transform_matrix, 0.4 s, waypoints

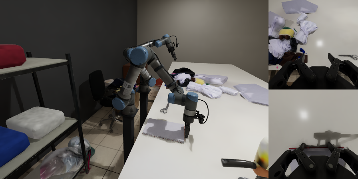R 521 -484 2, 0 0 -100, -2 -100 0, 88. L 373 359 420, 48 0 -88, -2 -100 -1, 88. Camera 418 -1400 665, -29 89 -35, 95 31 0
right matrix: 1.000 -0.020 -0.004 0.521 -0.020 -1.000 0.001 -0.484 -0.004 -0.001 -1.000 0.002; gripper: 0.088
left matrix: 0.878 -0.025 0.479 0.373 -0.028 -1.000 0.000 0.359 0.479 -0.013 -0.878 0.420; gripper: 0.088

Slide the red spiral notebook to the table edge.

right matrix: 1.000 0.003 -0.004 0.494 0.003 -1.000 0.002 -0.480 -0.004 -0.002 -1.000 0.003
